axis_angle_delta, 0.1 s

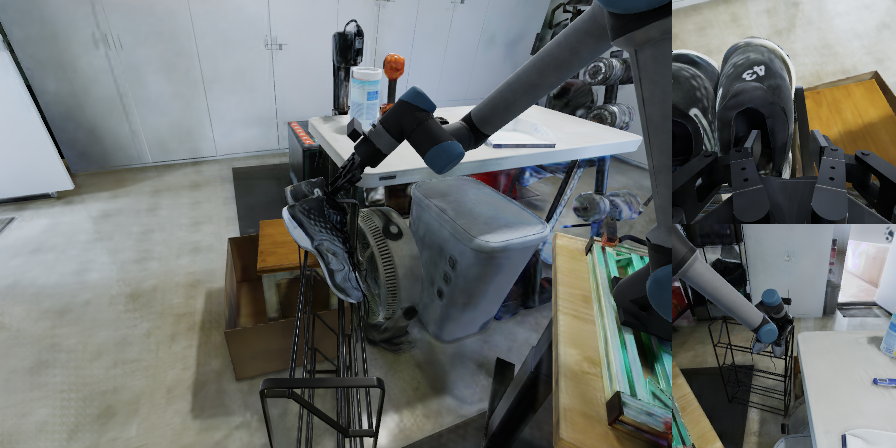R 705 21 4, 57 30 -77, 46 -89 0, 45. Camera 343 667 382, 40 -73 -56, -87 -50 2

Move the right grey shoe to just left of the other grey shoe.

position: 1.1 0.5 -1.5; rotation: 0.95 0.31 -0.10 0.4; gripper: 4.2
